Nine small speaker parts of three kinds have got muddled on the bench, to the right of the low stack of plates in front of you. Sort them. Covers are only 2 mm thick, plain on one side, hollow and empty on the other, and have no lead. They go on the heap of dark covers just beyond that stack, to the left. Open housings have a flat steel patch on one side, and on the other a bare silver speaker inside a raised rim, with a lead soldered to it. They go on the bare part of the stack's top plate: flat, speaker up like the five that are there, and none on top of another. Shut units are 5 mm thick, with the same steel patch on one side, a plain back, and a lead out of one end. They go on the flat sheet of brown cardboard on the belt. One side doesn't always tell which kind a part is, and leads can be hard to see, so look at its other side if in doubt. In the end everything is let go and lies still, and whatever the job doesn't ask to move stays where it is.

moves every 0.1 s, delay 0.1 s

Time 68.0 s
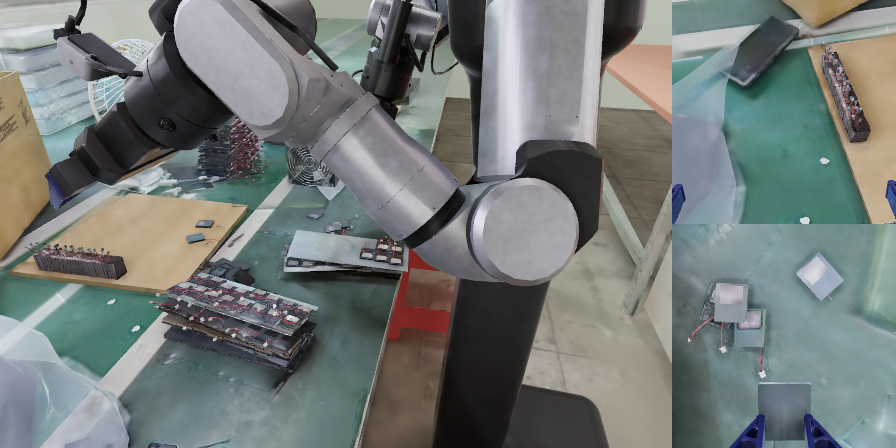C530 R507594460469595490473501596022e549525526 L429557371424558531539501592103e533550334

R484502482499496502500
R479502477499495502500
R476502472498494503500
R486502484499496502500
R486502484499496501500
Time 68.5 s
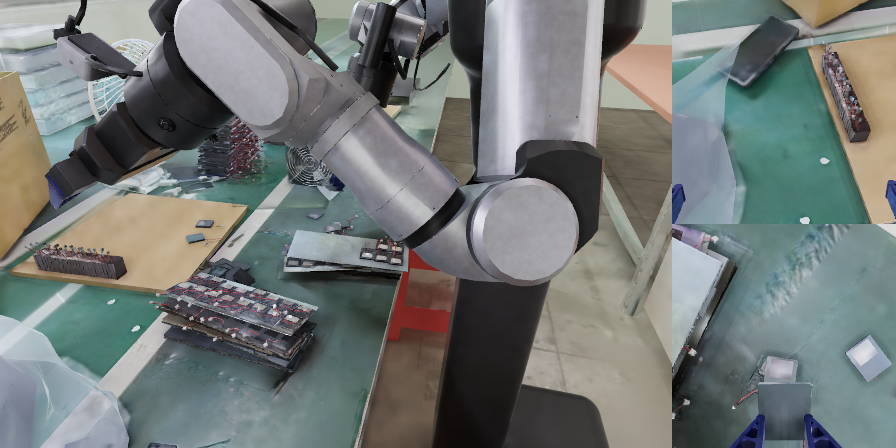C530 R498595450466593485465502594022e540529518 L429557371424558531539501592103e533550334

R480502477499495502500
R476501472498495503500
R486502484499497502500
R485502484500496502500
R480502478499494502500
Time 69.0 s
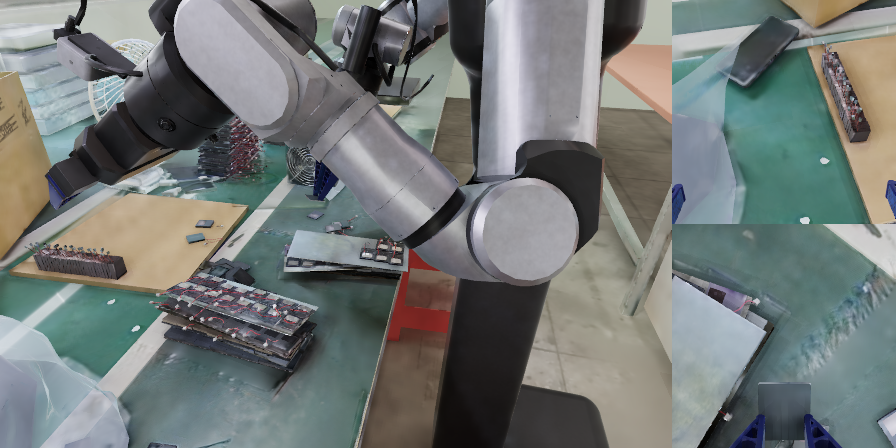C530 R489595440464591481458502591022e534531511 L429557371424558531539501592103e533550334

R476501472498494503500
R486502485499497502500e494506486
R486502483499497502500e494506485
R480502478499496502500
R474501472499494503500
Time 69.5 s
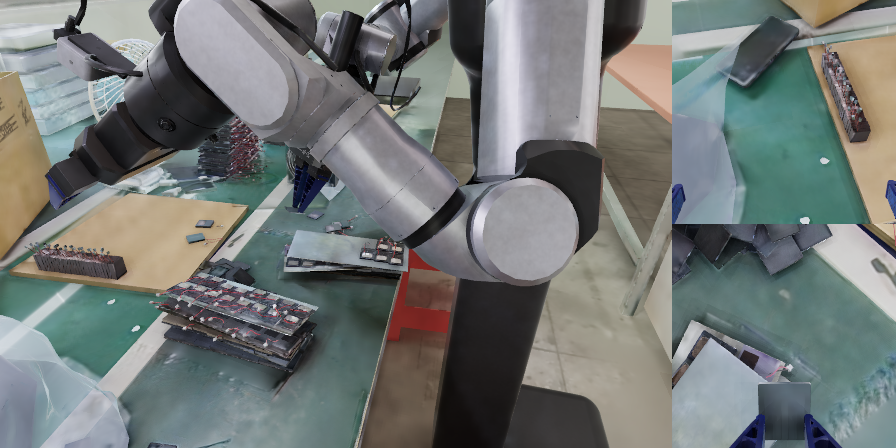C530 R479595428462589475450503586022e529532503 L429557371424558531539501592103e533550334

R484501484499497501500
R486503484499497501500
R480504478499495502500
R476503473498494503500
R486503485499497502500
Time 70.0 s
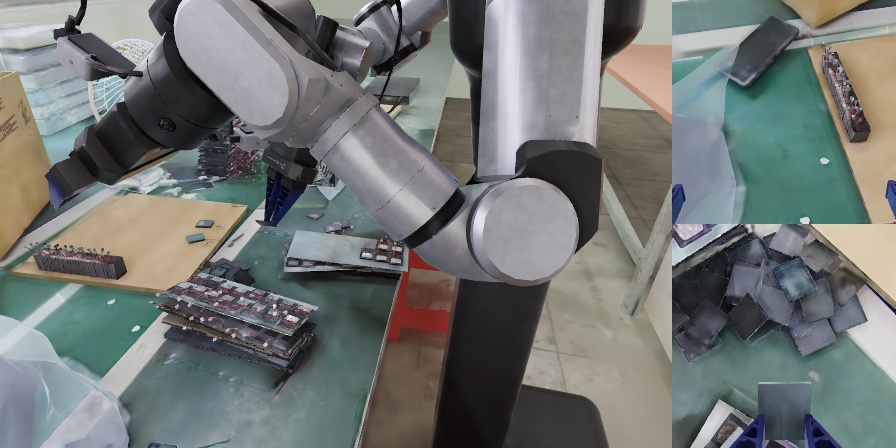C530 R468596416461586469442503581022e523532494 L429557371424558531539501592103e533550334

R487508485500497501500
R481512478499495502500
R478513475499494503500
R484520484500496502500
R489527488500498501500
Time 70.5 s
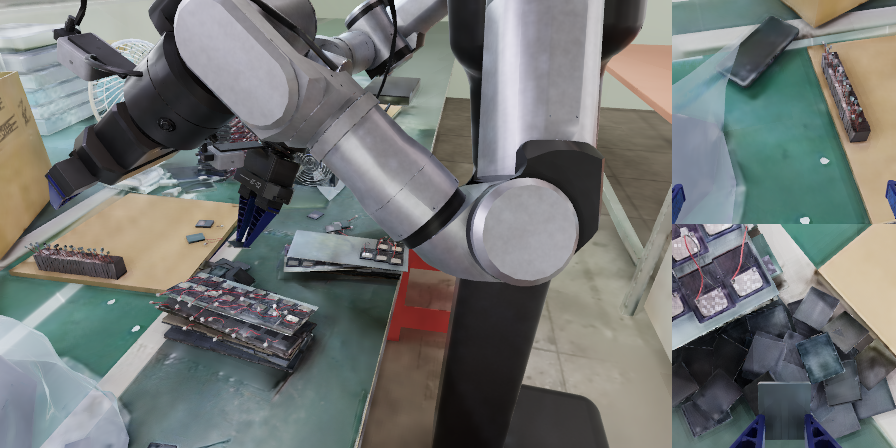C530 R459601405459584464436502576022e520532485 L429557371424558531539501592103e533550334

R495524496
R500518500
R501511502
R502508500
R501505500500499500514e496495501
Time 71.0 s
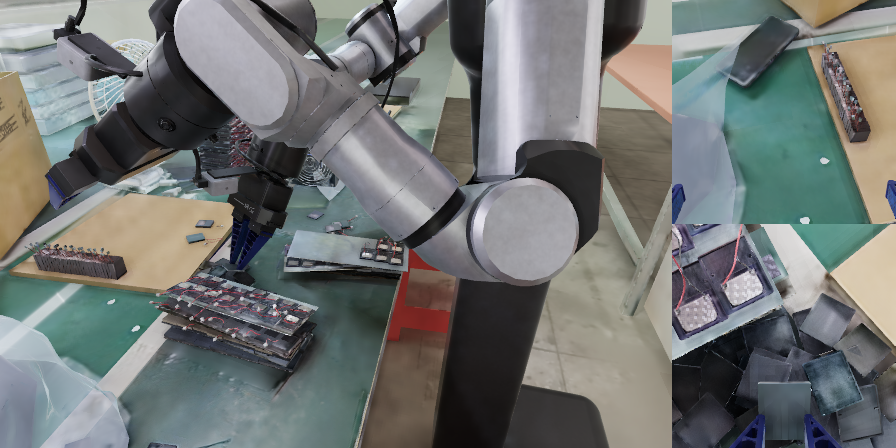C530 R458608405459584464436501576022e520533481 L429557371424558531539501592103e533550334

R502504500500499500514e495494502
R500501503501500500510
R500499502
R502490502
R503481502
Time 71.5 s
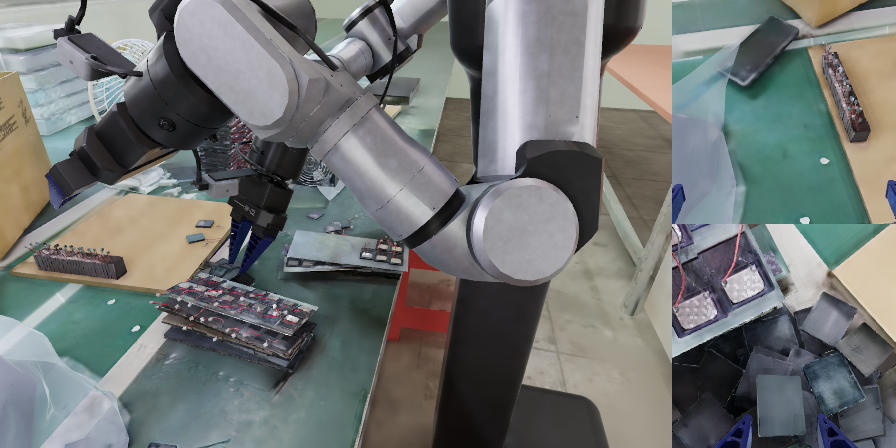C530 R458608405460584464435501576034e518531482 L429557371424558531539501592103e533550334

R502472502
R503468503
R502479502e494489509
R500492500e496493504
hold
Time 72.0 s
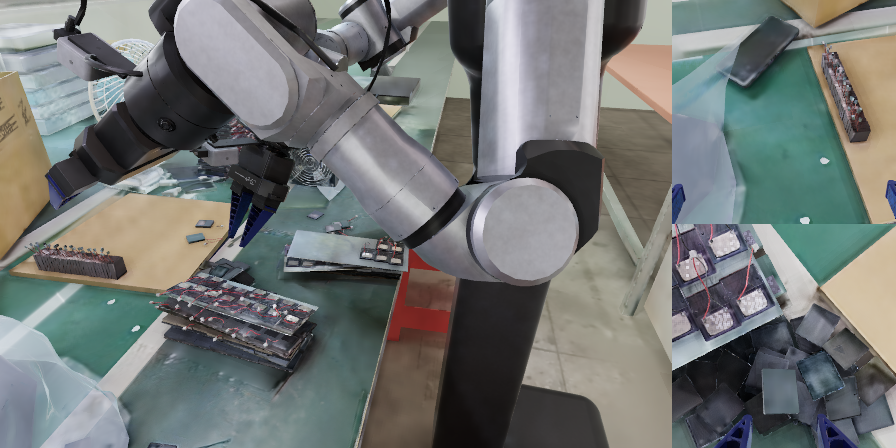C530 R459597406460584464435501576034e517527487 L429557371424558531539501592103e533550334

hold
R501501500
R501501500
R501501500
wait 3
R510500512501504497500
R520499523502507494500
R525500527503508493500
R525499525503509493500
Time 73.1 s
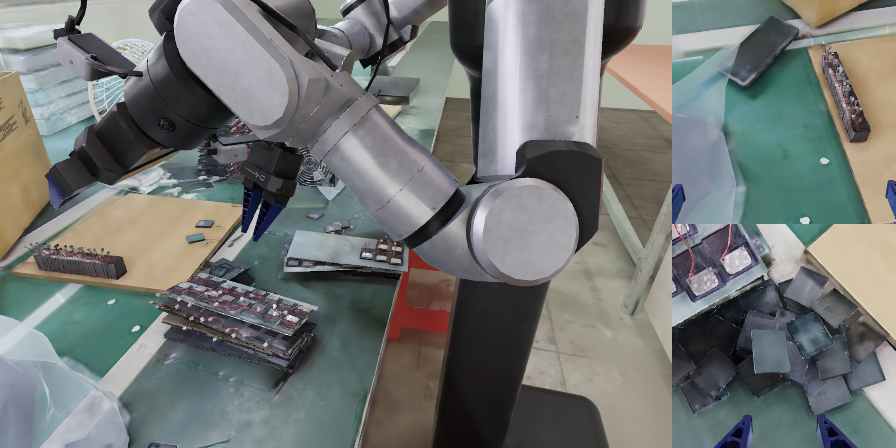C530 R465598414463588470442503581034e518527491 L429557371424558531539501592103e533550334

R523499522503508494500
R522500522503507494500
R524502524503508493500
R522503524503508494500
R522504523502508494496
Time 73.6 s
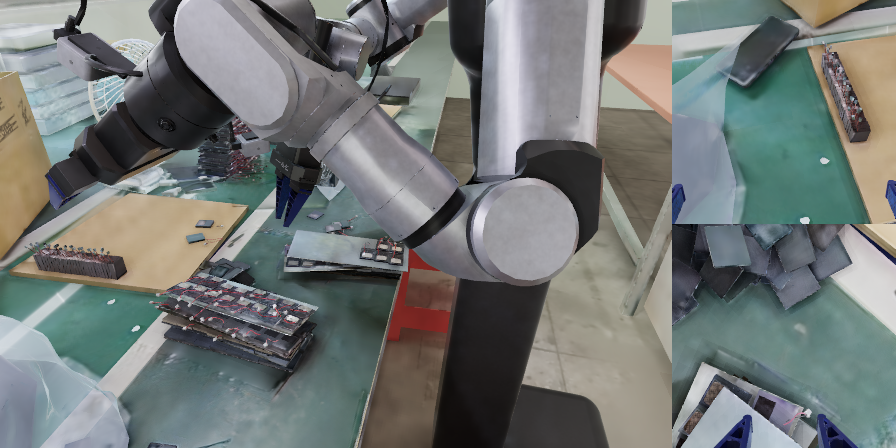C530 R477599426470593481455504589034e521528497 L429557371424558531539501592103e533550334

R523505525502508493500
R522505524503507494500
R522506523503508494500e513508510
R523507523503508494500e514509510
R520507522503507494500
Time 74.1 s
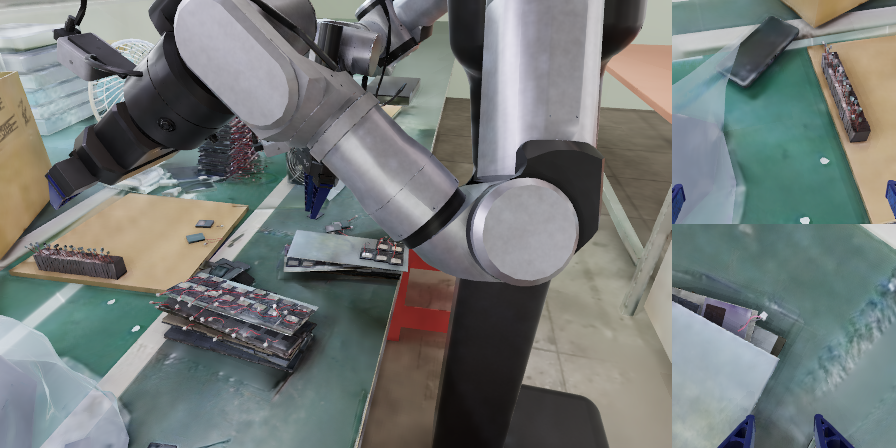C530 R489602439479597490469503595032e526530503 L429557371424558531539501592103e533550334

R511504513501504497500
R509504510501504498500
R510504510501504497500
R509504511501503497500
R508504509501503498500
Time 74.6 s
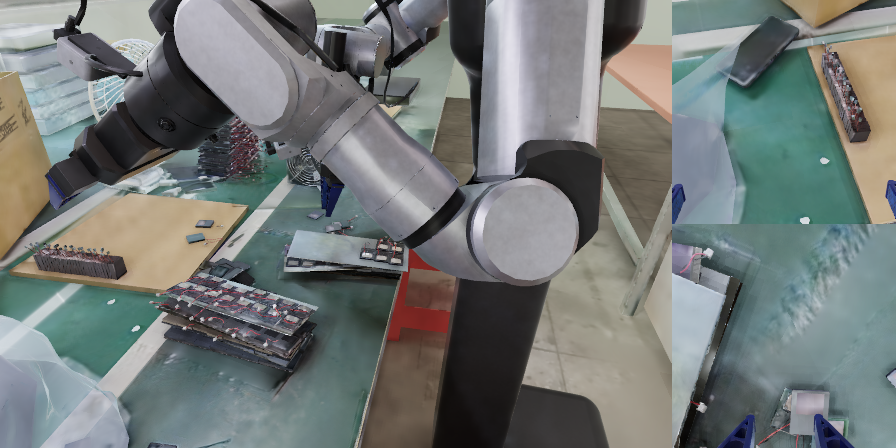C530 R495605446484598494476502597032e530531506 L429557371424558531539501592103e533550334

R506503507501503498500
R505502506
R505502506501502499500
R505502505501502499500e499496504
R505502505501502499500e498495504
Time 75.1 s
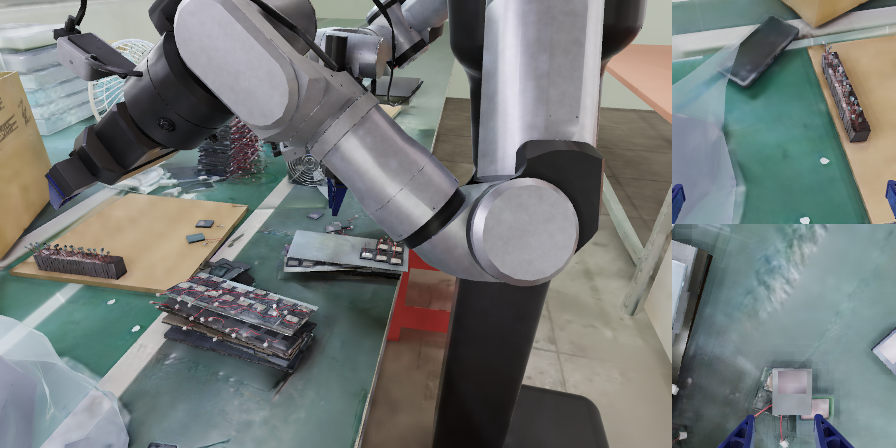C530 R497606449486599496481502598032e531531508 L429557371424558531539501592103e533550334

R504501505
R502500502
hold
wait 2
R499512499499500499500
R498523498
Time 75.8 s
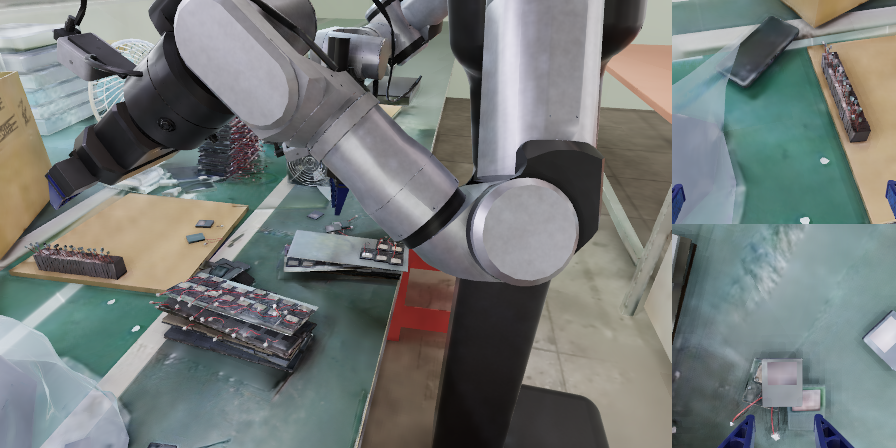C530 R498608449487599495481502598032e531530509 L429557371424558531539501592103e533550334

R499523500
R499517499
R499510500
R500505500
R499503500
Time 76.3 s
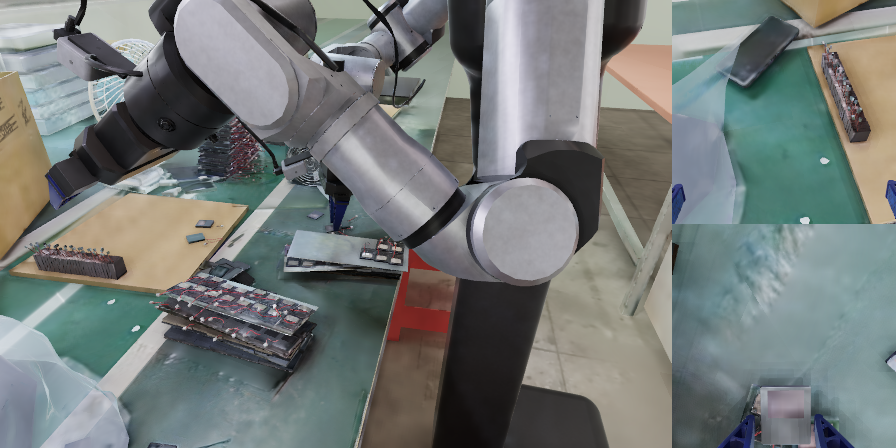C530 R498615449488599496482502598032e532533507 L429557371424558531539501592103e533550334

R499503500
R499502500
R500502499
R500501499500500500482
R500501499500501500482
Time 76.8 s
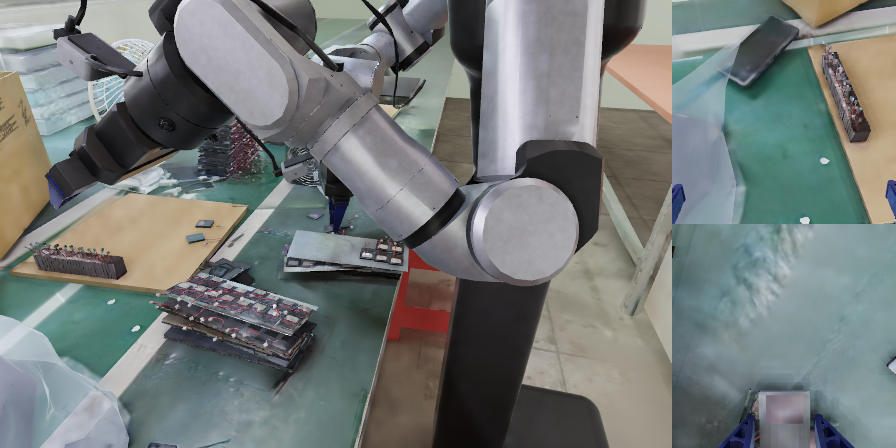C530 R497616449487599496482502598025e532533507 L429557371424558531539501592103e533550334

R499501500500501500489
R499500500500500500493
R500500500500500500493
R500500500500500500493
R501492501
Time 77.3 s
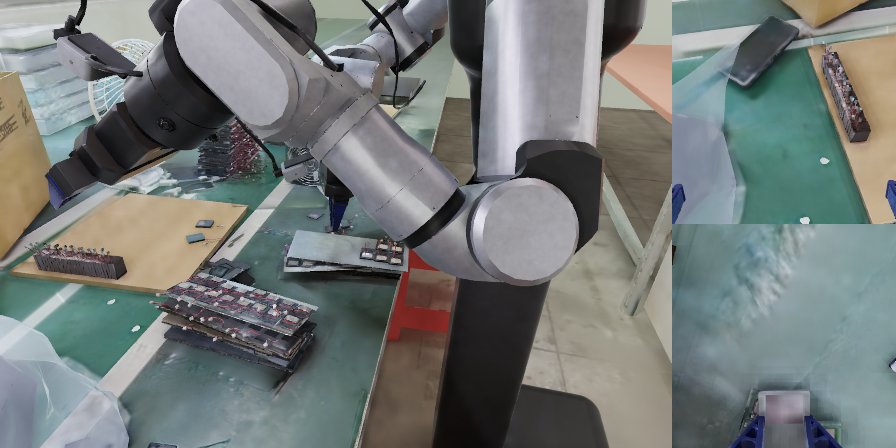C530 R497616449487599496482502598022e533532508 L429557371424558531539501592103e533550334

R503484501500500502490
R506467501499500506490
R509455501498500510490
R511453501497499511490
R512455500497498511490
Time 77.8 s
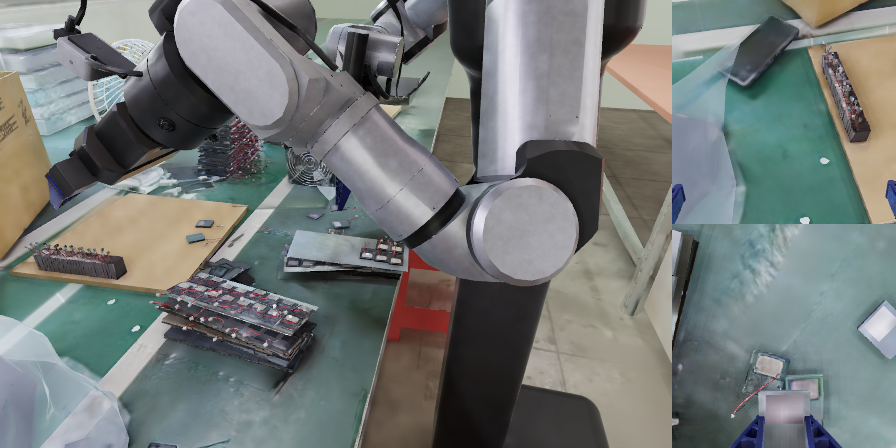C530 R501600451477597494483502599022e534529513 L429557371424558531539501592103e533550334

R507473500498499507490
R503490499
hold
hold
hold
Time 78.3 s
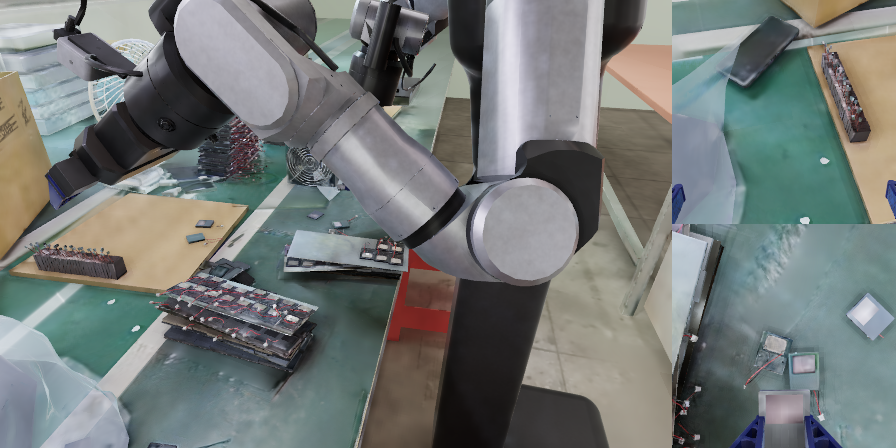C530 R503594451471595492482502598022e537526518 L429557371424558531539501592103e532549334

R492489500496496503490 L505498503504502496500
R486480500493493505490 L509495507508503491500
R482472499490492506490 L509492507510503489495
R482468495489491506490 L510491509511504488495
R486476497493494505490 L507494505508502492500
R488476493493493505490 L506494504507502492494
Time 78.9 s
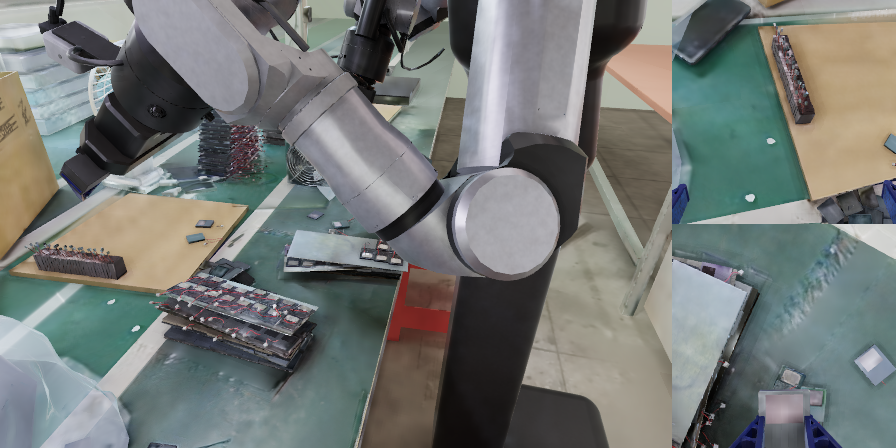C530 R495582450465590474469514594022e541518526 L434554376437563546543479588099e526546332

R488471489490491505490 L510494508510504489495
R487473492492494505490 L506493506508503492500
R489473491492494505490 L507495505507502492495
R490470486491491505490 L510494508509503490495e493488487
R488472489492493505490 L507494506508502491500e495487484
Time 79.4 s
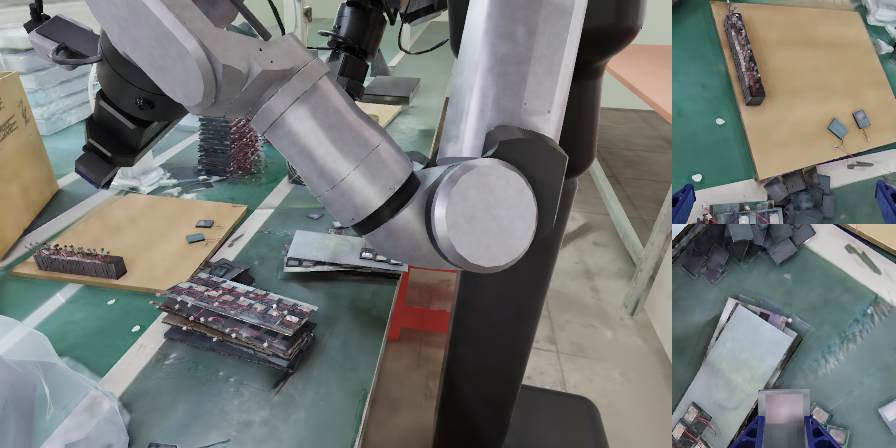C530 R491568444464582455453526585022e544511531 L439550381452564560543458580090e521544330

R488472488492494505490e503496503 L508496505508503491500
R489470486491493505490e502497502 L510495508509504490500
R489472486492494505490 L507494506508502491500
R489472487492494505490 L507494507508503491495e496489489
R489469485491492505490 L509494508509504490495e497487486
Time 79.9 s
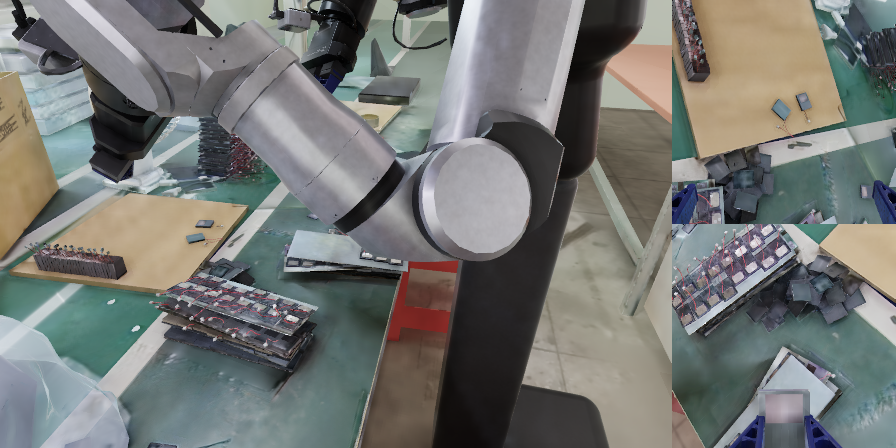C530 R486554436464571439441534573022e544508532 L444547385466560572540440569088e518540326

R488471488492493505490 L509497505508502490494
R488471487492494505490 L509496507509502490493
R489469484491493505490 L510494508509504489494
R490471485491493505490 L508494507508503490500e496491493
R489472484491493505490 L508494508508503491495e498491491
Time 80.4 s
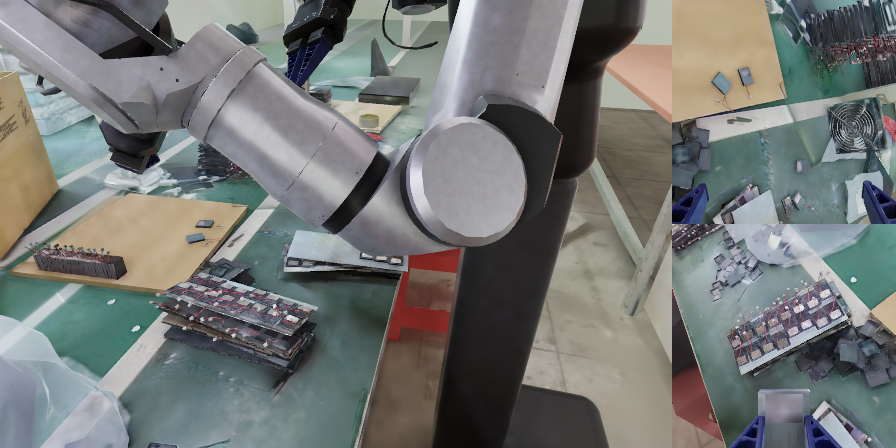C530 R481539429468557424429538559022e542508531 L448544389481553583532424556079e516537324

R489471481491493505490 L510496507509503490500
R490473483491494504490 L509496507509503490500
R491474482491493505490 L508495508509503490500
R490473478491492505490 L509494509509504489500e497495497
R491475479492493504490 L509495508508503490500e499494494
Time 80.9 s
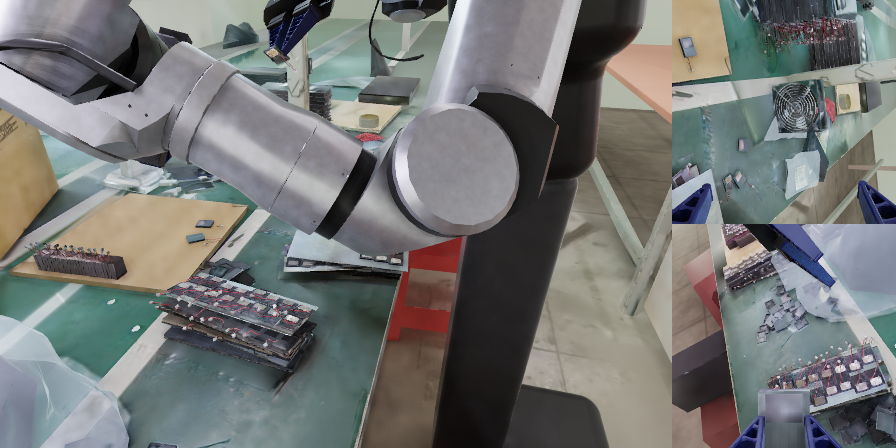C530 R477526419475542413418539542022e537511528 L454541393495541591520411541075e514535324

R495487490496497502490e492509490 L510495507509503489495
R499496498e498507496 L513493510512505487495
L513492512513505486492
L513491512513505485493e498502503
L514491512513505485492e499501502
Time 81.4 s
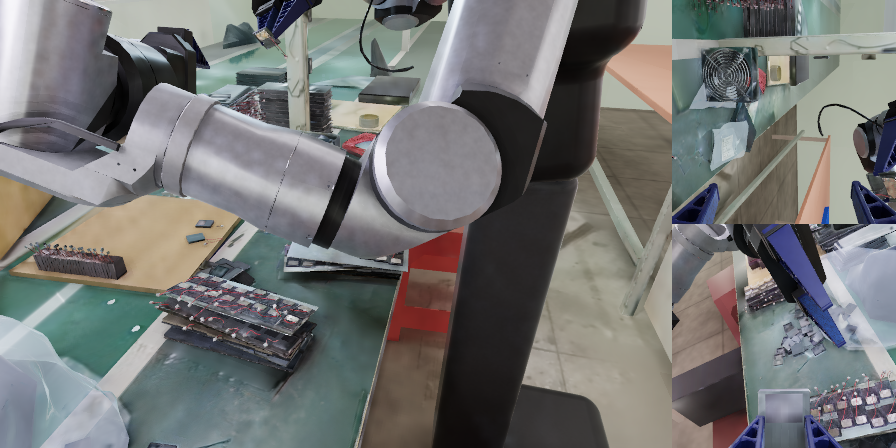C530 R476523416476538411417539539022e534514524 L460536398510520598501402520066e513536325

L513493511512505486494
L513492512513505485493
L513491512513505485495
L514491512513505486494e503507507
L514491512513505486495e504507506
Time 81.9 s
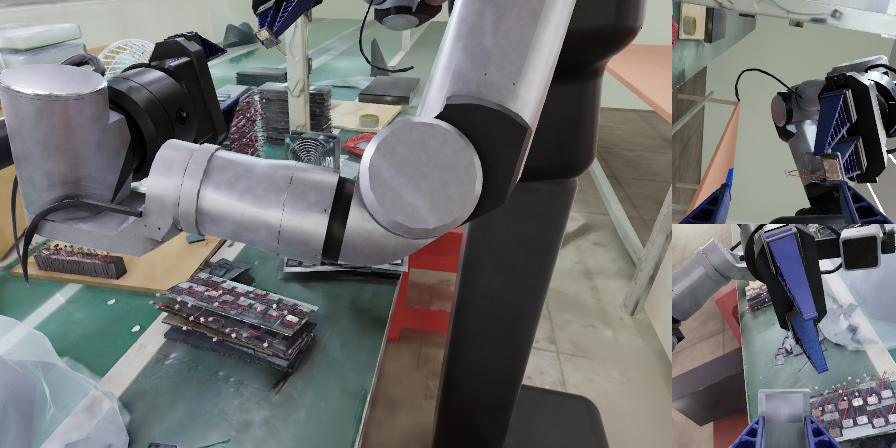C530 R476523416477538411417539539022e534514524 L467531404520493598478403497055e514539329

L508498506506503491500
L507497506506503492495
L508494506508503491500
L509496508508504491500
L505498504505502495500e501500499
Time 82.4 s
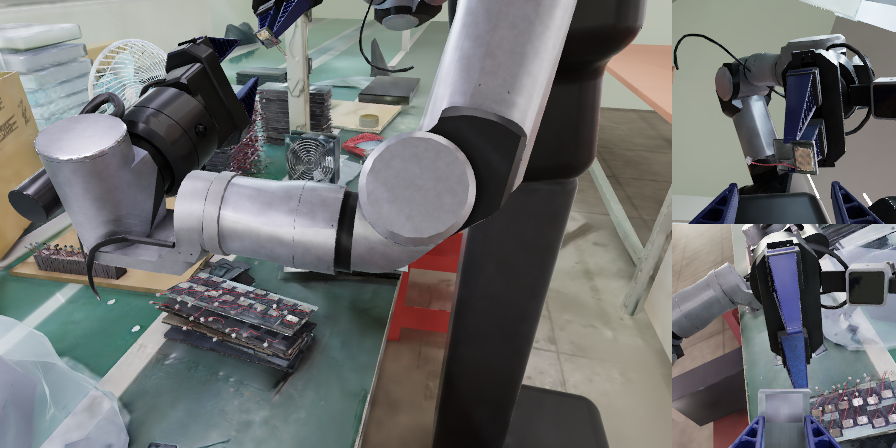C530 R476523416477538411417539539022e534514524 L471528407524476594462409486049e515542332

L504498504504501496500e501499497
L504499503503502495500
L506498504504502495500
L505497504504502495500
L505497505505502494500
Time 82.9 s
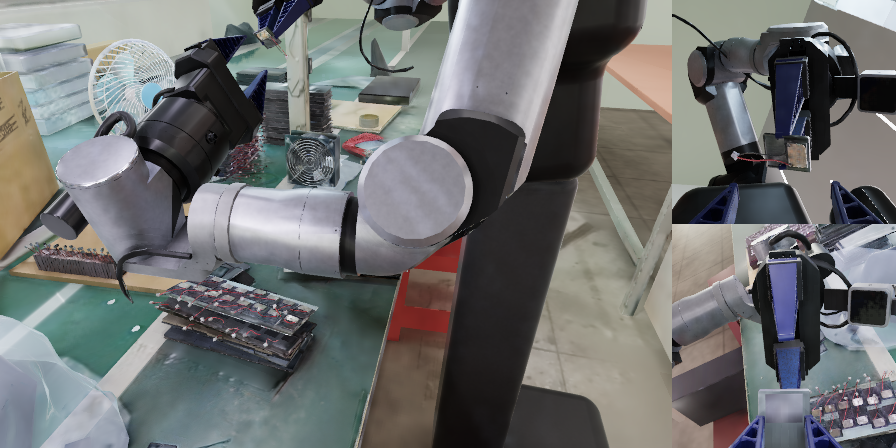C530 R476523416477538411417539539022e534514524 L473527409524467591454413481049e516543333

L505497504505502495500
L503499502502501497500e501499498
Le499497495
hold
hold
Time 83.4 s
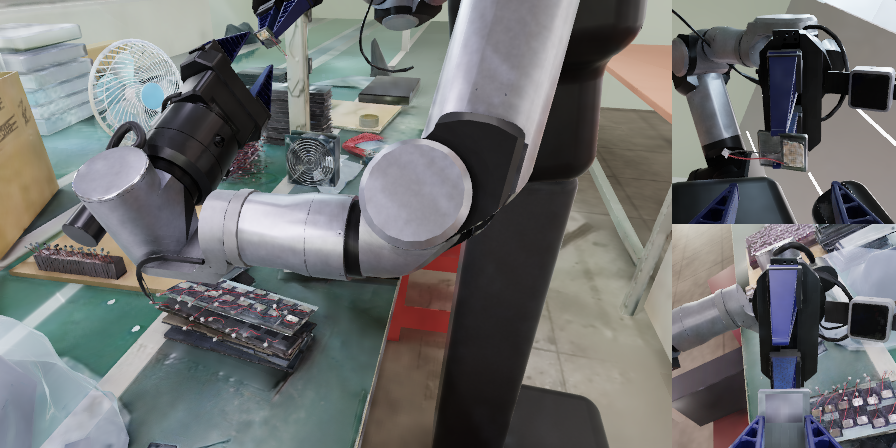C530 R476523416477538411417539539022e534514524 L474526410524463590450416479049e518545334

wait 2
L502499504504499498500
L503497508508497496500
L504496512511496495500
L504496511511496495500
L504497508507498496500
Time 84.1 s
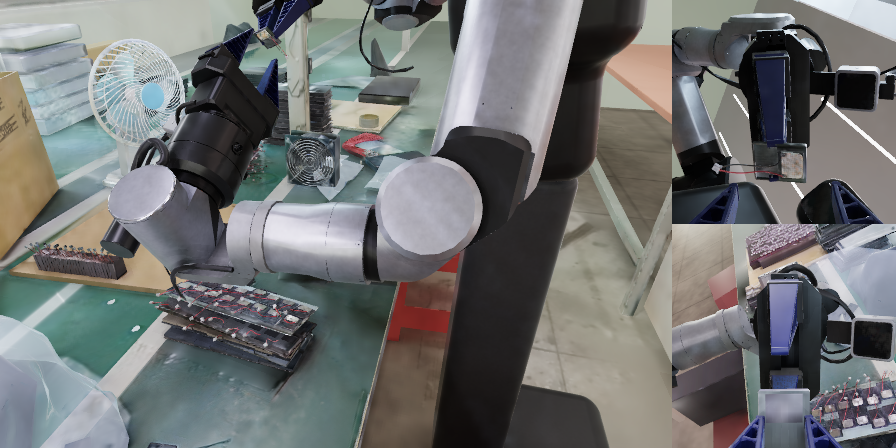C530 R476523416477538411417539539022e534514524 L476524414517450585447423465049e522548338

L503498506505498497500
L502497506506498497500
L503498505505499497500
L502497506503499499500
L501495507
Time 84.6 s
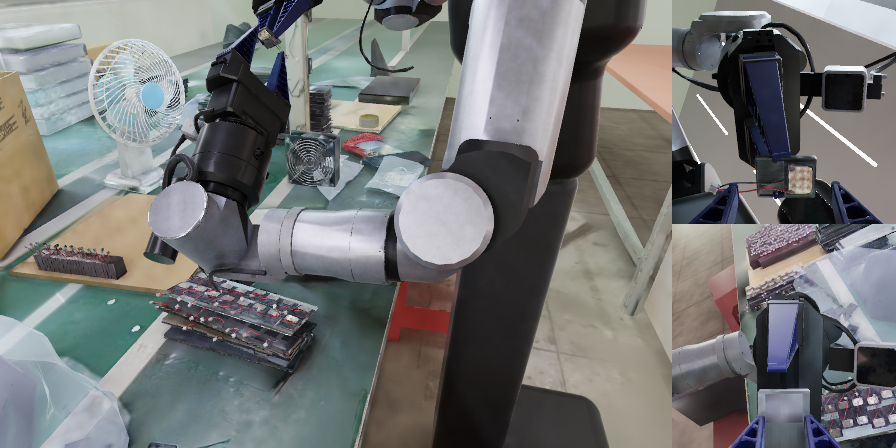C530 R476523416477538411417539539022e534514524 L477523417512442581445428457049e526552343

L501496505
L501498502
L500500501499501499495
L500501501499501499495
L500501501500500500492
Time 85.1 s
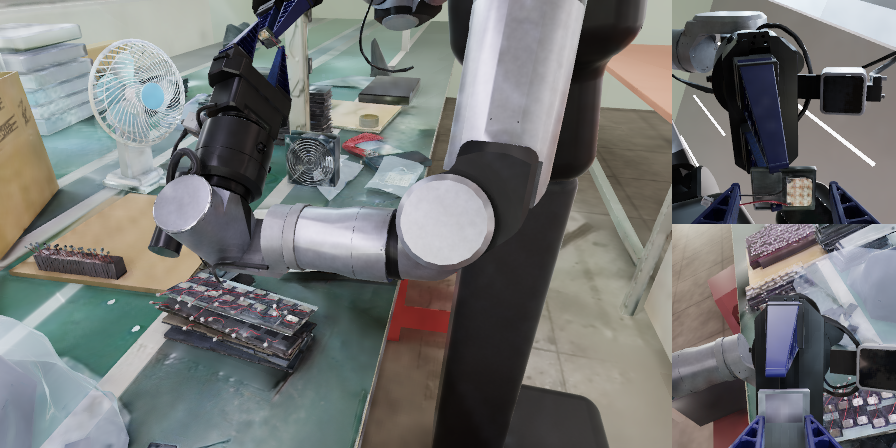C530 R476523416477538411417539539022e534514524 L477522418512442581445429457044e526552343

L500500501500500500492
L500500500500500500492
L500500500500500500492
L500500500500500500492
L500500500500500500492
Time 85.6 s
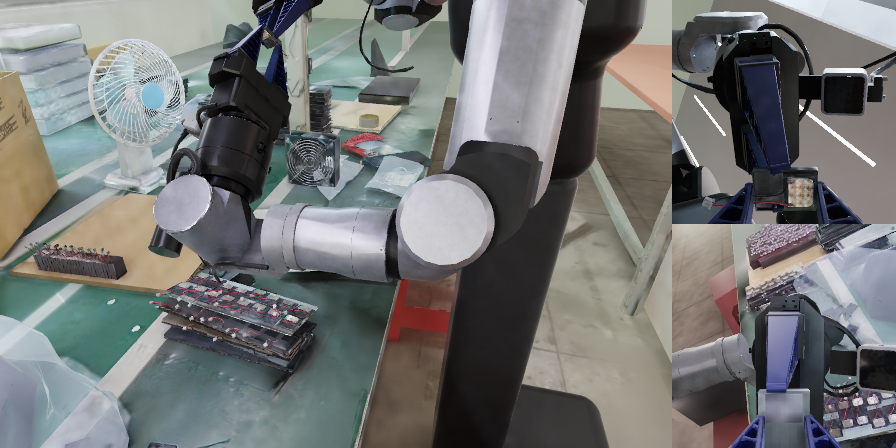C530 R476523416477538411417539539022e534514524 L477522418512442581445429457030e526552343

L500500500500500500492
L500500500500500500492
L500500500500500500495
L500500500500500500495
L500500500500500500506
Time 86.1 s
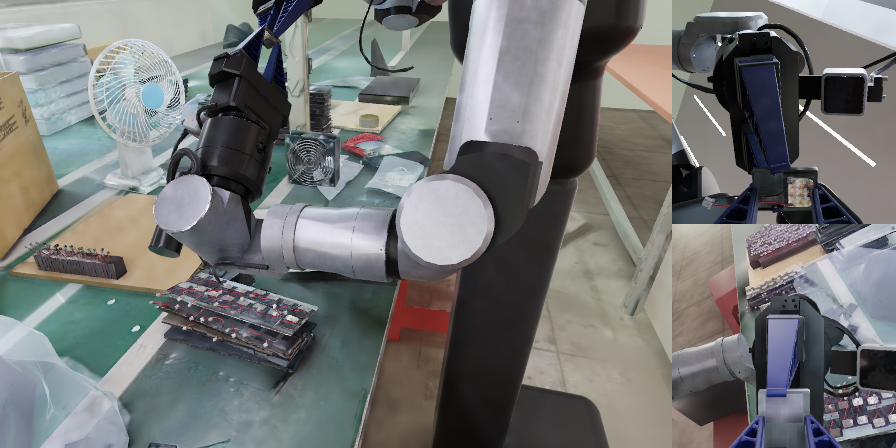C530 R476523416477538411417539539022e534514524 L477522418512442581445429457028e526552343

hold
hold
hold
R499500500500500500522
R499500500500500500522
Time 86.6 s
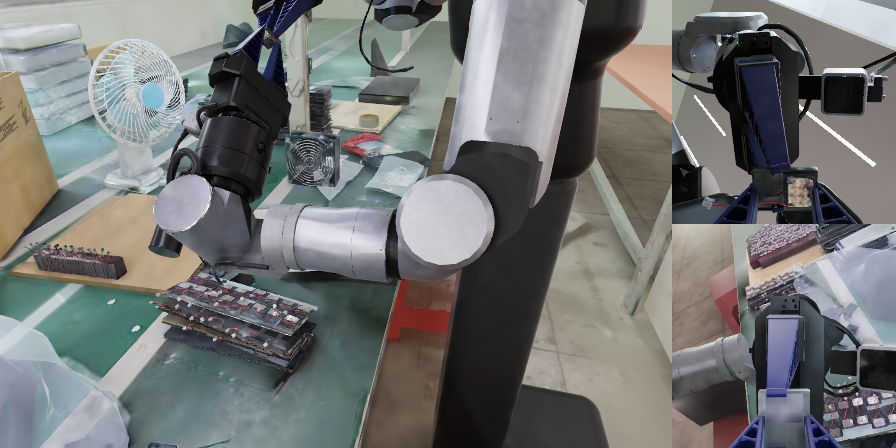C530 R476522416477538410417539538026e534514524 L477522418512442581445429457028e526552343

R500500500500500500516
hold
hold
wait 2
R501499505 L499510493495501502500
R502497510 L498519487490501504500
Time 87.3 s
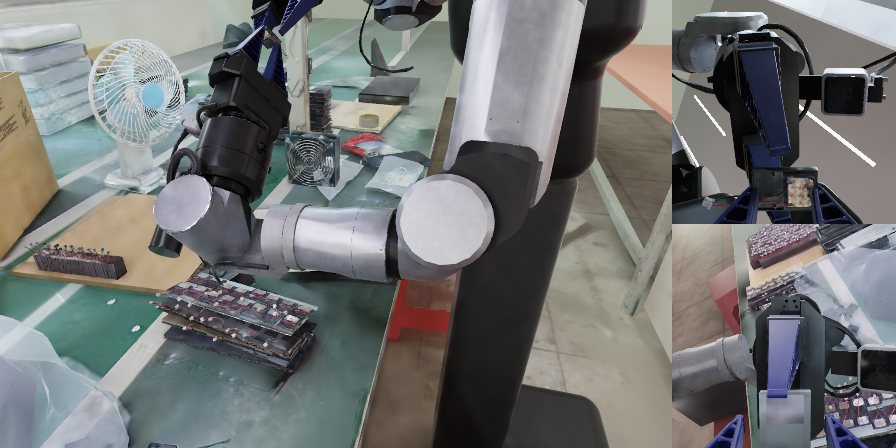C530 R476522417477538410416539538042e535513525 L477523418514444582445427459028e526551342

R504498514 L498524490485501506500
R506499515501500500500 L501524497483501508500
R507502517503499500500 L503523502483502509500
R507504519505499500500 L504522504483502509500
R507509518506499500500 L504521505483502509500
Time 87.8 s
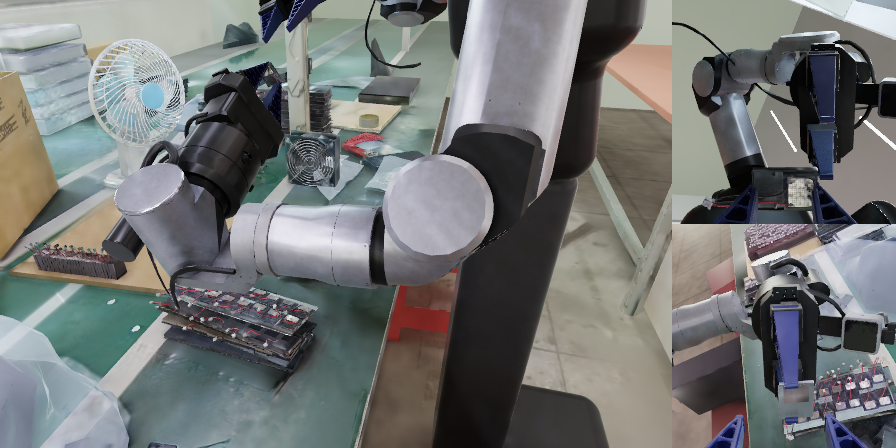C530 R478523425477542412416538539042e539512528 L478536416521473594455412485028e522546333

R508512516506499500500 L504521505482502508500
R508516514506498499500 L504521505482502508500
R508517513507498499500 L505521504483502509500
R507518512507499499500 L505521505483502509500
R507520512508499500500 L505521505483502508500
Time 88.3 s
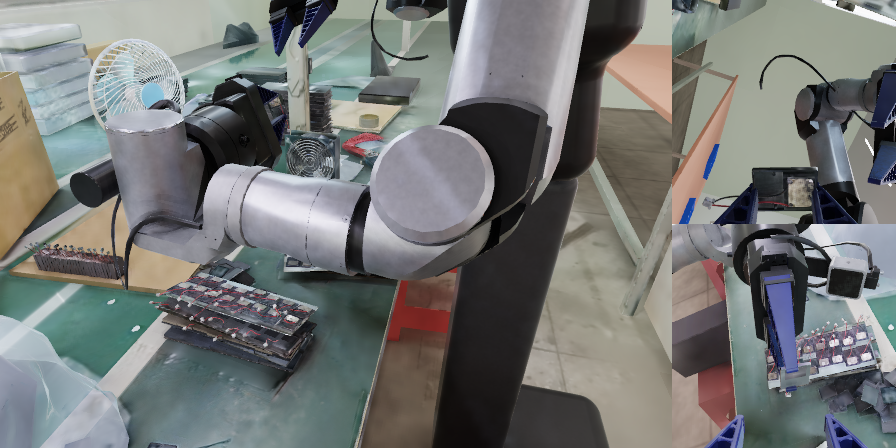C530 R482530432479552417415533542042e542509531 L479549418525508596469407516028e518539326

R508520511508498500500 L505521505483503508500
R508519511507498499500 L505521505482503509500
R508519511507498499500e503502501 L504520505483502509500
R508520511508498499500 L505520504483502509500
R507519510507498500500 L505521504483503508500
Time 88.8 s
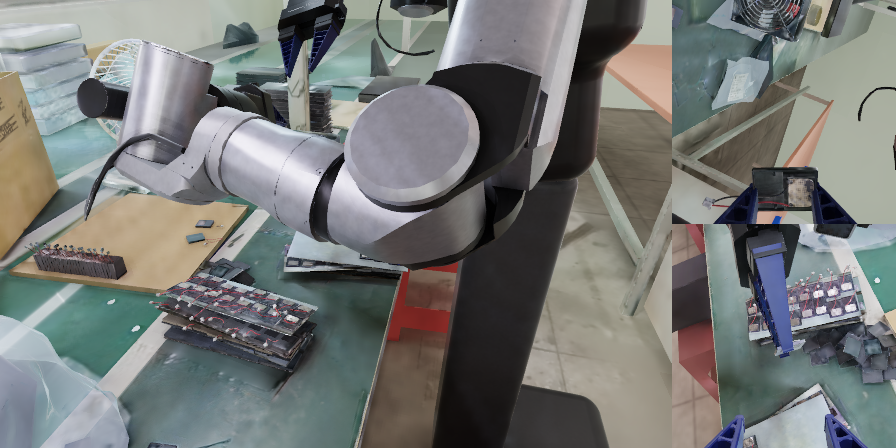C530 R485540438482563424414528543042e544508532 L481561420524543587482414547028e514533322

R507519510507498500500 L505520505483503508500
R508520511508499499500 L505521506483503508500
R509519511508499499500 L506520505483503509500e485495507
R508519511507498500500 L505520505483503509500e484497511
R508519511507498500500 L506519506483503508500
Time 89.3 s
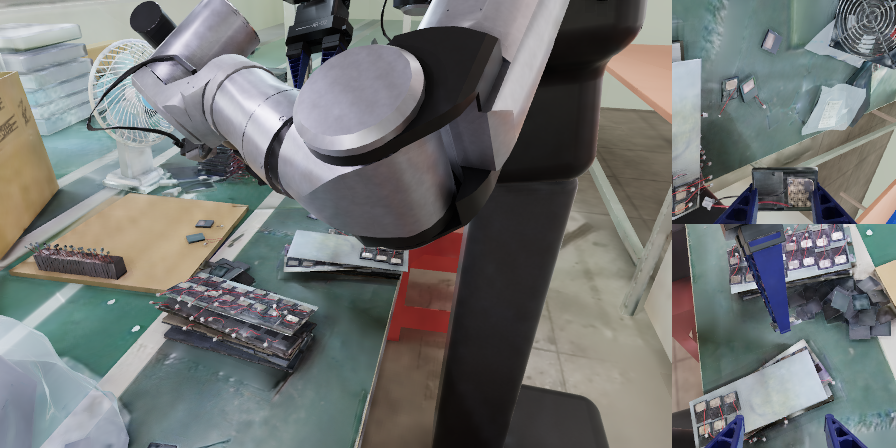C530 R488549444484572432413522544042e545507533 L482573421518572567496432573028e506529324

R508520511508498499500 L506520506483503508500
R508519511508498499500 L506520506483504508500
R508518511507498499500 L507520505483504508500
R508519511507498499500 L506520505483503508500
R508519511508499500496 L506521505483503508500
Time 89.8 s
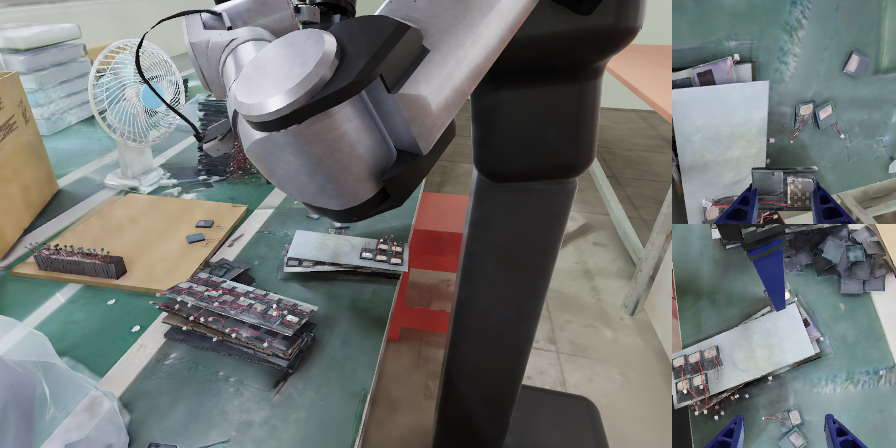C530 R491558450486580442412517544042e546507534 L484584423509591540506459591028e497529335

R509519511508499500500 L505522506483503508500
R509519511507498499500 L505528505483503508500
R509519511507498499500 L505534504483503508500
R506512507504499499500 L504522502489502504500
R506512507504499499500e501506498 L502521501494501501500
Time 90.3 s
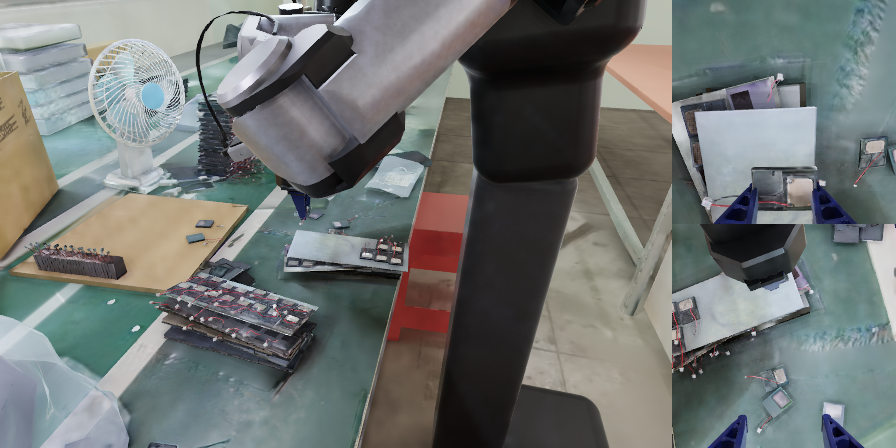C530 R494567455487587452411511544039e546508534 L487597425498599514515487598028e491532351

R506516510507499499500 L499529500495500502500
R508518509507498500500 L503527500497500501500e500502507
R509518509507497500500 L503517499e499499502
R509519510507498499500 L498508499
R509519511507498499500 L499506500
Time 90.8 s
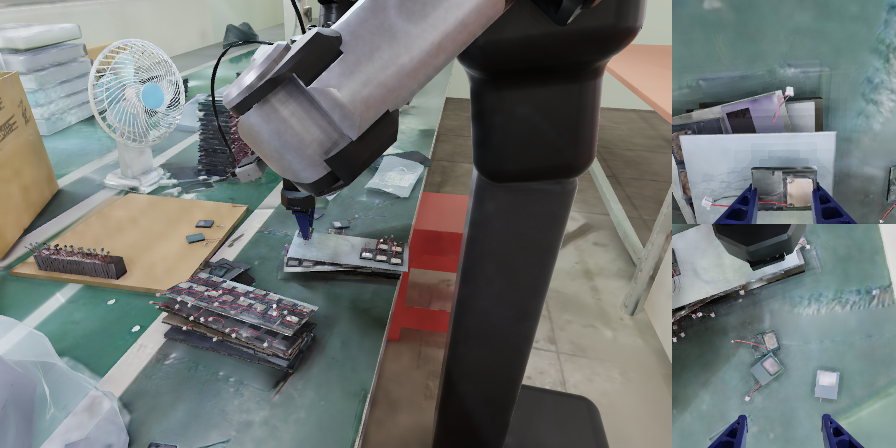C530 R497575461488592463410506543039e546510533 L486607425495599510514491599028e491533355

R509519510507498499500 L500504500500501500514
R509519510507498499500 L501502500500501500513
R509519509507498499500 L501500500500500500508
R509518509507499499500 L501498500
R509517508506499499500 L499486498
